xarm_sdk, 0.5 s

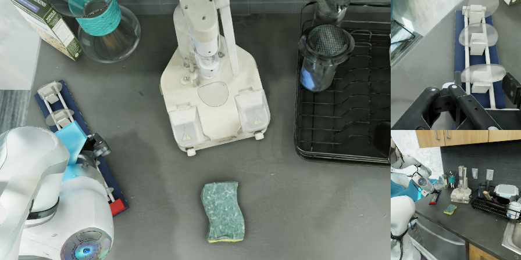R 568 333 44, 63 39 -67, 52 -85 0, 56. Camera 323 -10 888, 31 11 -95, 3 -99 -10
arm.set_servo_cartesian([567.7, 333.0, 44.2, 179.9, -48.1, 31.7])
arm.set_gripper_position(535)

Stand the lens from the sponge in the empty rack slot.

arm.set_servo_cartesian([566.6, 330.3, 39.1, 179.8, -47.9, 31.5])
arm.set_gripper_position(156)
